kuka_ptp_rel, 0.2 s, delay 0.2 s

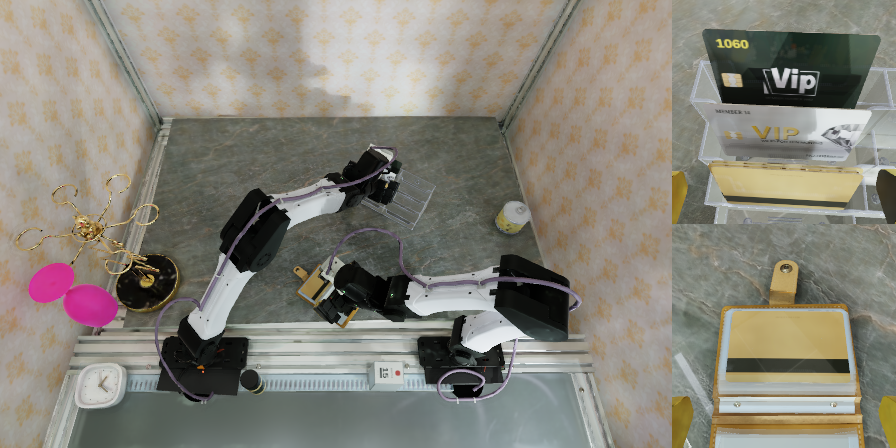R joints 71 81 31 0 11 14, 144 4 47, 40 53 -75, 80 -60 -1, 93. L joints -42 132 102 -12 -13 -9, 453 -120 86, 66 -38 -65, -50 -87 -1, 92. Camera -189 15 960, 49 -2 -87, -1 -100 2

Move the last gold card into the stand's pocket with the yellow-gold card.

R: GRIP(92.8)
L: PTP_REL {A1 0.33, A2 -5.90, A3 -5.82, A4 -1.19, A5 1.98, A6 -1.26}
L: GRIP(92.8)
